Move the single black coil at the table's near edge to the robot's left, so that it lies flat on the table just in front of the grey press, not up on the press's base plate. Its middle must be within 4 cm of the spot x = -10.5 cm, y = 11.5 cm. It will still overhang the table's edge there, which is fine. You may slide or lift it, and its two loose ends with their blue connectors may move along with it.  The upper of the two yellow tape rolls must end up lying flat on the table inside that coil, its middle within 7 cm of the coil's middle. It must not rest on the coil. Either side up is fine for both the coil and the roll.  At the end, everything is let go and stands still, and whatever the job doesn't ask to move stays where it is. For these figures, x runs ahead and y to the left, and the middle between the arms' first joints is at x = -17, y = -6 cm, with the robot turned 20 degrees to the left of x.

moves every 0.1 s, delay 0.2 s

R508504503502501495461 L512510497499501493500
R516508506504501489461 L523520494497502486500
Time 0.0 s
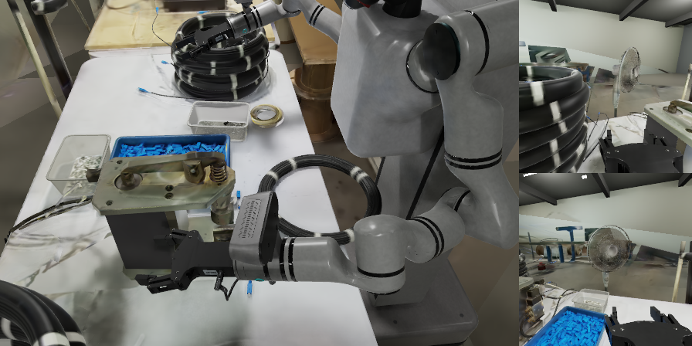C544 R448621495409527468467501594064e567613496 L457624335406527519520500598065e580611345

R513507506504501491474e512492520 L519516493496501489500
R514508506505501491493e513490522 L520516495496502489500
R519510510506502489500 L526521496496502486500e513486479
R513507508505501492500 L519516494496501489500e510488483
R514507506504500491500 L520516494496502489500
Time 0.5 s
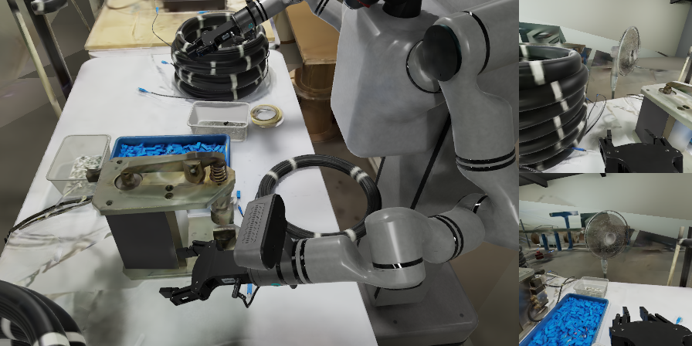C544 R455625497414542471469503595026e570611502 L467632334413546520522498597065e583608340

R519509507505501488500 L526520496496503485500
R513506506505501492500 L519514497497502489500
R513507506504501492500e500491517 L518514497496502489500
R519509506504501488500e497488522 L525520499496502485500
R513506507505500492500 L517513498496502490500
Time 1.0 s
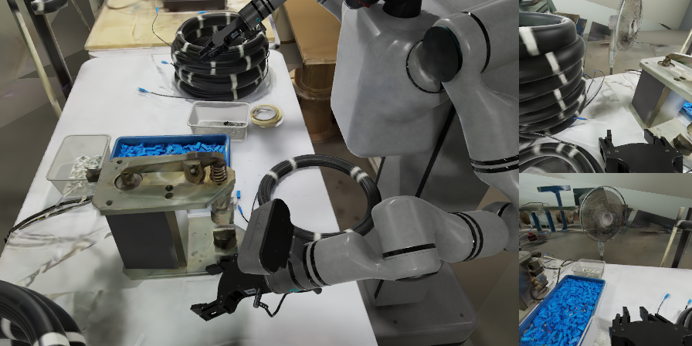C544 R463629499423559476473503596026e570607509 L479641332428566520525498597065e586602331

R513506506505500492500 L517512499496503490500
R520510507504502487500 L525518502495503485500
R523511508506501486500 L528520504494503483500
R523510509506500486500 L527518505494503483500
R524511508505501486500 L526517509494504483500
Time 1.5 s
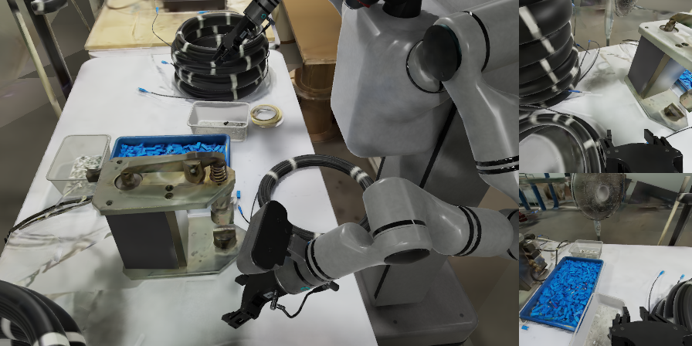C544 R473634502437576482476502597026e568602518 L491651332448584516528499596065e583599325

R524511507505501486500 L524515513494504483500
R523510507505501487500 L521513520494504486500
R520509507505501489500 L518511525494504489500
R517508505504500491500 L516509525496503490500
R518508504503501492500 L513507526497503492500
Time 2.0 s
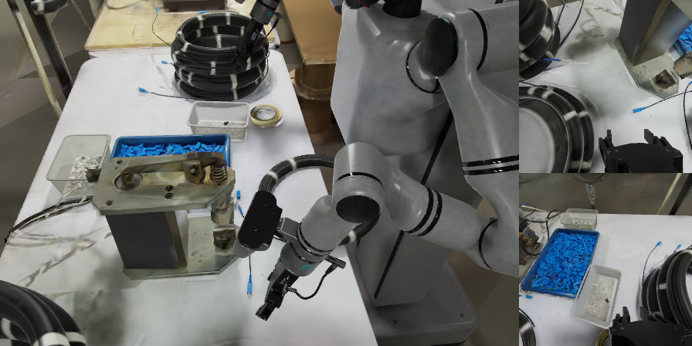C544 R485639505456589489479502598026e562598525 L503658339472596510532500595065e574598321

R521510504503502491500 L513507529497504494500
R522511504503501490500 L513508532498504494500
R512506503502500495500 L507504519499502496500
R513509502501501496500 L505503520499502498500
R520516502501502494500 L509506527498502497500
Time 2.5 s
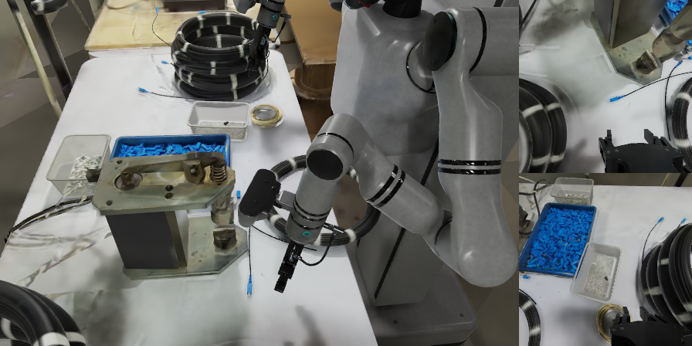C544 R495644507471595494481500598026e560596527 L512663354487599506537500593065e564603326

R524520502501502493500e513498501 L511506536499503496500
R514512501501501496500e509496503 L505503521
R508514503501501497500 L505503521500502499500e487501505
R508523503501501497500 L509505527499502498500e483503509
R511526503501502497500 L508504531499504498500
